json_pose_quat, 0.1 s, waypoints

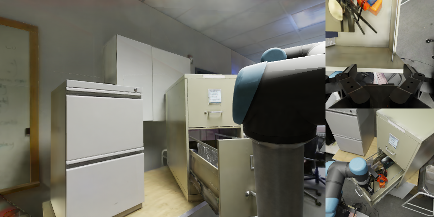R 232 -268 477, 0 -2 -100, -42 -91 2, 85. Camera -27 518 539, 80 -59 3, -59 -80 -2
{"arm": {"position": [0.232, -0.268, 0.477], "rotation": [0.008, 0.976, -0.218, 0.000], "gripper": 0.085}}

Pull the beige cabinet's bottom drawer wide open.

{"arm": {"position": [0.236, -0.268, 0.475], "rotation": [0.002, 0.972, -0.235, 0.000]}}
